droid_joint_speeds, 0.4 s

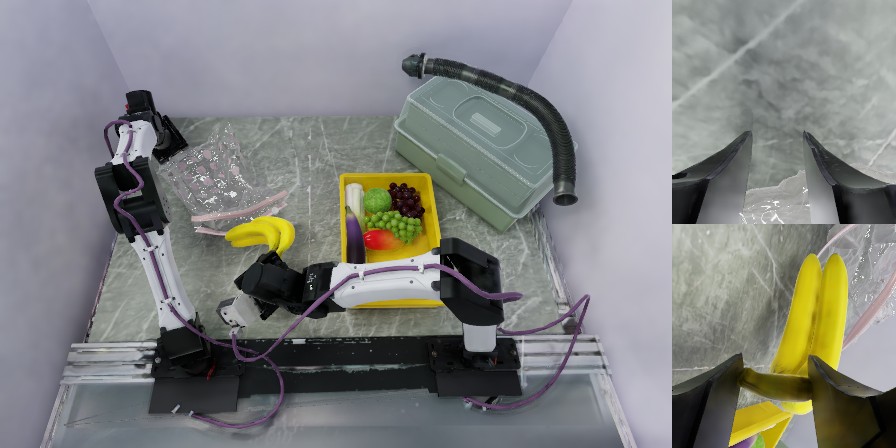R joints 82 107 76 -16 23 -63, 165 152 126, 48 56 -67, 50 46 74, 50. L joints 16 137 117 -37 4 -22, 555 433 52, 54 8 -84, 52 -82 26, 40. Camera -206 22 942, 51 -2 -86, -2 -100 1

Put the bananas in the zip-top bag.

[-0.03, 0.05, -0.05, 0.16, 0.00, -0.12, 0.90, 0.00, 0.00, 0.00, 0.02, 0.00, 0.00, 0.55]
